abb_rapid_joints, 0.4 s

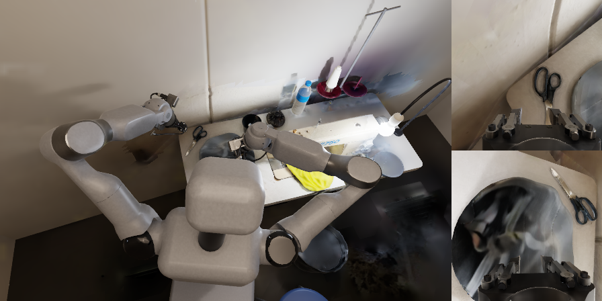R joints -133 -42 107 116 22 -36 -57, 451 -49 889, 28 28 -92, 83 41 38, 32. L joints 90 62 -46 -105 -147 32 -5, 535 200 919, 38 -14 -91, -34 -94 0, 40. Camera -149 -35 1943, 50 2 -87, 8 -100 3
T_ROB_R: MoveAbsJ [-133.3,-42.1,107.2,115.5,21.8,-35.5,-56.8], vmax, fine, tool0;
T_ROB_R: g_MoveTo 31.6;
T_ROB_L: MoveAbsJ [89.5,62.0,-46.3,-105.3,-147.2,32.1,-5.3], vmax, fine, tool0;
T_ROB_L: g_MoveTo 39.8;

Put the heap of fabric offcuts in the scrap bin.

T_ROB_R: MoveAbsJ [-134.6,-44.2,104.4,114.0,21.9,-35.0,-53.0], vmax, fine, tool0;
T_ROB_R: g_MoveTo 31.0;
